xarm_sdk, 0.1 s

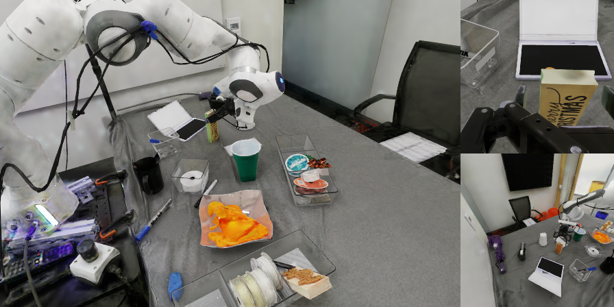R 589 188 114, -45 72 -52, 85 52 -1, 78. Camera 264 -728 588, 32 76 -56, 90 -44 -8
arm.set_servo_cartesian([588.6, 187.6, 113.9, -178.9, -58.6, 120.6])
arm.set_gripper_position(786)

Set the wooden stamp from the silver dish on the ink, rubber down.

arm.set_servo_cartesian([587.9, 189.0, 109.3, -180.2, -56.7, 121.0])
arm.set_gripper_position(750)
